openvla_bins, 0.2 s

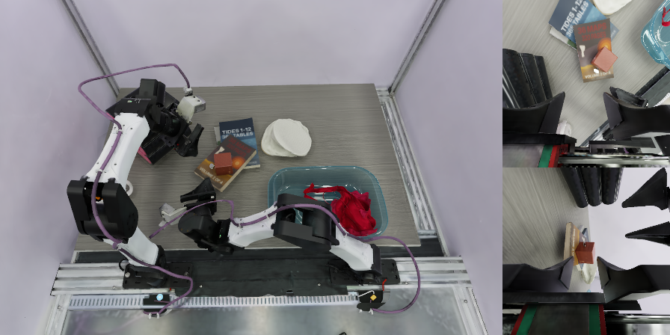R -143 61 945, -31 -70 64, 9 -69 -71, 51. L -194 -72 918, 48 12 87, 68 58 -45, 81. Camera 951, -1 -51 -86

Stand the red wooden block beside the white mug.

132 139 137 133 143 125 150 142 127 130 128 131 147 236
